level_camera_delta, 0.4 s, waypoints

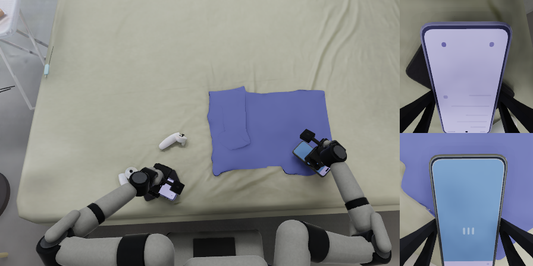R 447 1104 396, -12 99 11, 72 1 69, 77. L -179 1123 293, 1 100 -1, -43 0 -90, 77. Camera 1167, -2 91 42, 100 2 0

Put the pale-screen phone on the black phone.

R437498527501485500484 L501517504502499500483
